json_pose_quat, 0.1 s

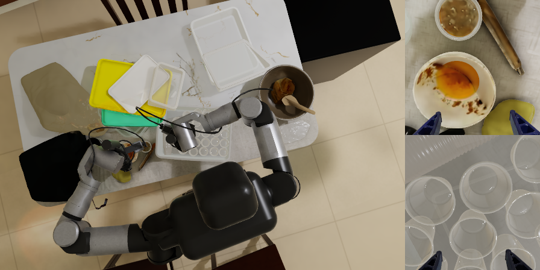R 302 30 71, 7 7 -100, 72 -69 0, 54. L 312 305 125, 1 -9 -100, -100 -9 0, 59. Camera 185 -8 1410, 8 -3 -100, -36 -93 0
{"right": {"position": [0.302, 0.030, 0.071], "rotation": [0.020, -0.919, -0.392, -0.045], "gripper": 0.054}, "left": {"position": [0.312, 0.305, 0.125], "rotation": [0.032, 0.737, -0.674, 0.035], "gripper": 0.059}}

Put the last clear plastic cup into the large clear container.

{"right": {"position": [0.301, 0.024, 0.085], "rotation": [0.020, -0.918, -0.392, -0.046], "gripper": 0.060}, "left": {"rotation": [0.032, 0.738, -0.673, 0.035], "gripper": 0.060}}
